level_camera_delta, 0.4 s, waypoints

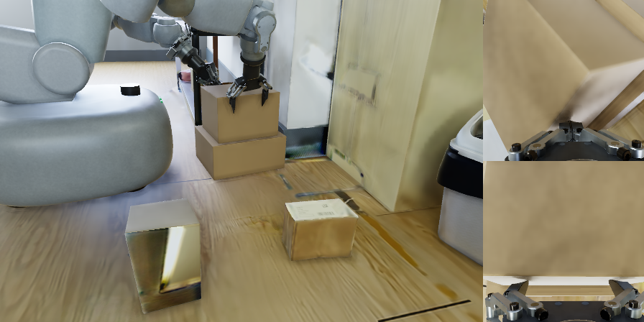R 23 281 1028, -5 92 40, 91 -13 40, 97. L -56 273 1199, 70 68 -20, -61 72 33, 0. Camera 507, 0 41 91, 100 -1 0

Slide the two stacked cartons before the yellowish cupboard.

R508495476499501500500 L483499522499500500500
